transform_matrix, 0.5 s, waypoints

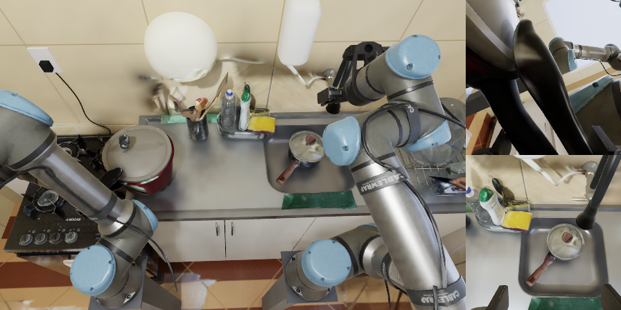R 374 -358 634, 49 2 -87, 3 -100 -1, 88. L 263 379 311, -32 -95 -7, -40 6 91, 77. Camera -162 -42 1219, 54 -3 -84, -3 -100 1
right matrix: 0.869 0.033 0.494 0.374 0.024 -0.999 0.024 -0.358 0.495 -0.009 -0.869 0.634; gripper: 0.088
left matrix: 0.860 -0.400 -0.317 0.263 -0.319 0.064 -0.946 0.379 0.399 0.914 -0.073 0.311; gripper: 0.077

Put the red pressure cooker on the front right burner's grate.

left matrix: 0.702 -0.367 -0.611 0.299 -0.581 0.202 -0.789 0.572 0.413 0.908 -0.071 0.304; gripper: 0.036
